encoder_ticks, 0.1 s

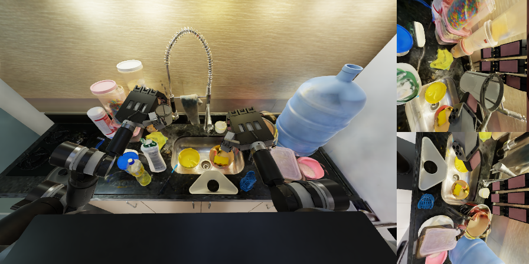R joints 112 -110 -113 -127 -27 64 -6, 468 -147 277, 50 72 -48, 74 -64 -20, 79, tips -28 90 163, -5 173 197, -11 196 172, -9 215 142. L joints 42 76 119 120 6 -57 155, 583 180 315, 41 -85 -33, -89 -45 4, 56, tips -28 -97 157, -3 -174 182, -33 -173 141, -32 -191 113. Torso joints 12. Base. Camera 110 2 724, 67 -1 -74, -1 -100 0
3319,800,759,605,1739,2771,1977,79,-28,90,163,-5,173,197,-11,196,172,-9,215,142,2529,2917,3403,3413,2113,1397,3812,56,-28,-97,157,-3,-174,182,-33,-173,141,-32,-191,113,12,0,0,2048

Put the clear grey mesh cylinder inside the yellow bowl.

3319,800,759,605,1739,2771,1977,79,-28,90,163,-5,174,197,-11,196,171,-9,215,142,2527,3036,3464,3341,2241,1346,3829,55,-28,-97,157,-3,-175,183,-33,-173,141,-32,-191,113,12,0,0,2046
